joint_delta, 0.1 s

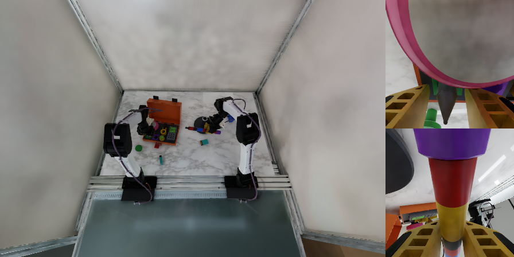R joints 17 121 95 -79 -42 88, 307 -101 102, -37 59 -72, -93 -28 25, 21. L joints -1 103 65 -53 -1 7, 308 294 38, 0 1 -100, -15 -99 0, 40. Camera -172 13 969, 50 -2 -87, -1 -100 2

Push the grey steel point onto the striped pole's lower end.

R500500500500500500479 L500501498504500500460
